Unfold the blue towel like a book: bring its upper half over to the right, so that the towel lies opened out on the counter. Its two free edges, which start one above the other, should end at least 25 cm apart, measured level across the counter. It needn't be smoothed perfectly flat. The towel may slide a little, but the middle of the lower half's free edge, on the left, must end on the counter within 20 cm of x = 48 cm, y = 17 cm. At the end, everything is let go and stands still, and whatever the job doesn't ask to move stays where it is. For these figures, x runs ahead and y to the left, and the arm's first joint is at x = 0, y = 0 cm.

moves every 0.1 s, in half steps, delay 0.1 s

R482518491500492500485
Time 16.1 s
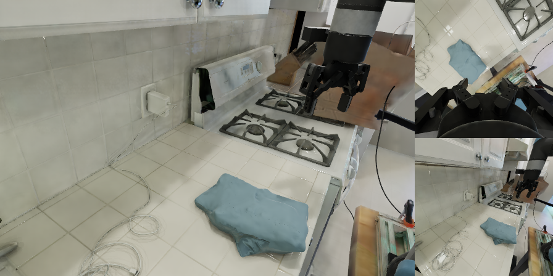C530 R569554375501600499594499533085

R465536481500484500485
R433570465500468500485
R406602449500456500490
R384628435500444500494
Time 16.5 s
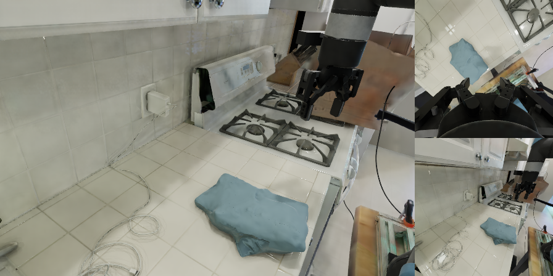C530 R564558373501600500591499541070

R368646425500436500500
R358656418500432500500
R354662414500428500500
R359660416500430500500
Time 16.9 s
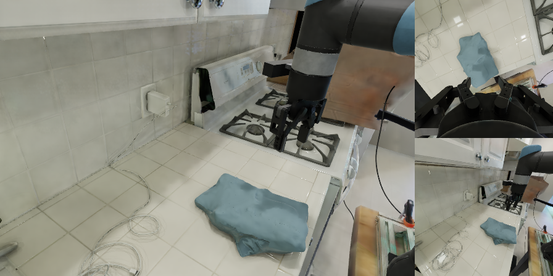C530 R547575365500600501577499563070

R364656418500432500500
R385634428499442498500
R402616437499452498500
R435582455499466498500
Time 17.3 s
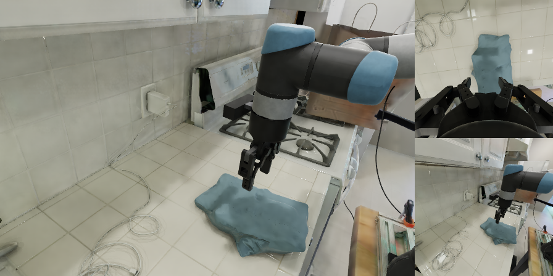C530 R531591356500600501558499582070

R461554469499478498500
R481534482499488498500
R493520490499494498500
R499514494
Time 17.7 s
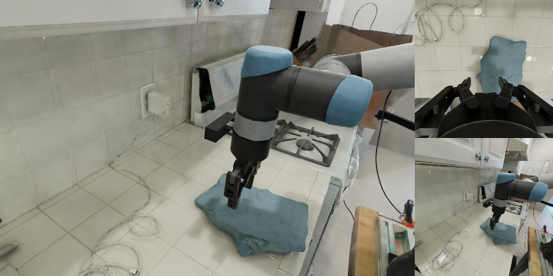C530 R526597353499600501550499586070

R502510495
R505508496
R503506496
R504502498
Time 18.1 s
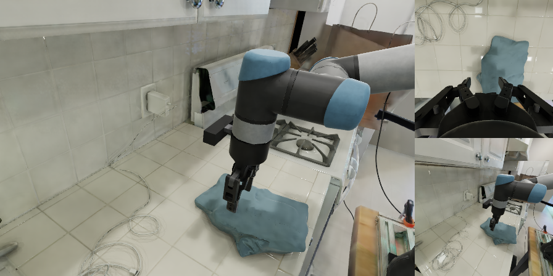C530 R526598352500600501550499587070

hold
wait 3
R501518502
R501536502
R502564504
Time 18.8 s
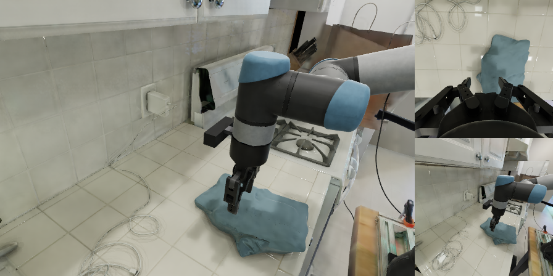C530 R526599352500600501550499587070

R503586505
R501594506
R501594506
R501580506
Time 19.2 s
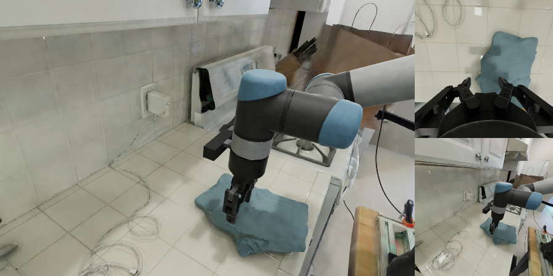C530 R526608352500600501550499587070

R503568505
R502548504500500500460
R502532504500500500460
R499520503500500500460
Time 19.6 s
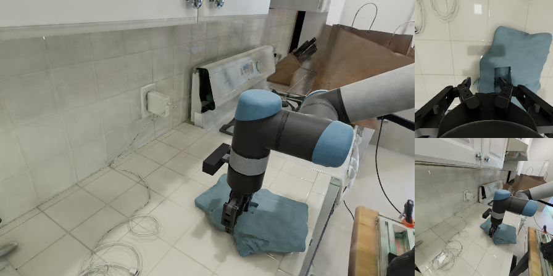C530 R526616353500600501550499587070

R499512503
R499506503500502500460
R499504503500502500460
R499504503500502500467
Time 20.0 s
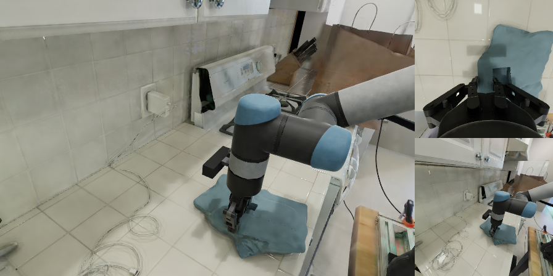C530 R526618353500600501550499587030

R499502503500500500470
R503482505496500502471
R504462509495500503471
R510428517490500507490
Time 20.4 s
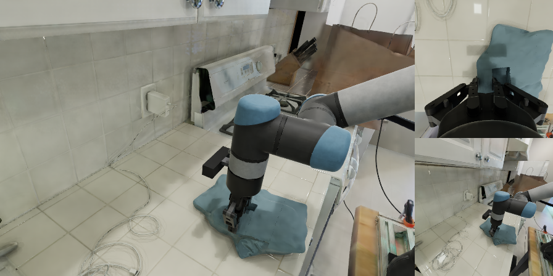C530 R527617353500600500550500586029

R514396526486500509490
R523378544482500513490
R531368556476500515490
R534378564475500516490
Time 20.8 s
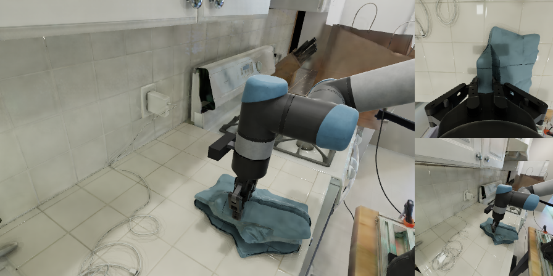C530 R529606357497600493550507586029

R537390565475500516490
R528420551482500513490
R518444534489500510490
R509466520494500507490
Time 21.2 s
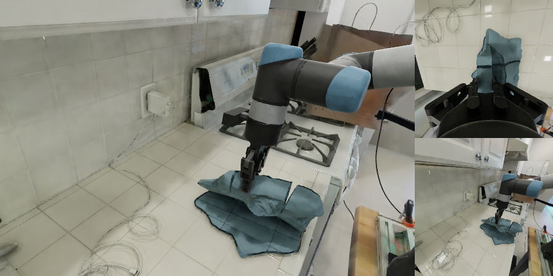C530 R533595364491598483550519585029

R504478509
R502484504
R499488503
R498490501
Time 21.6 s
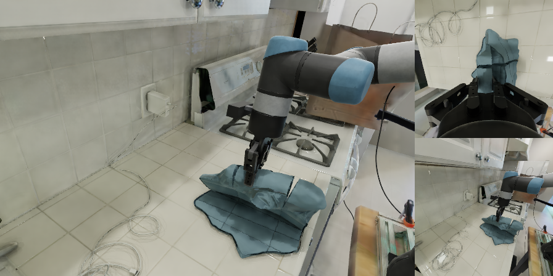C530 R534593365490598482550520584029

R498494501
hold
hold
hold
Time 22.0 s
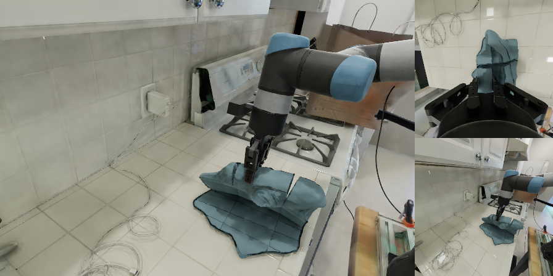C530 R533592365489598483549521585029

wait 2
R515484524491500504490
R529466548482500508490
R550450585468500517490
R567438615460500523490
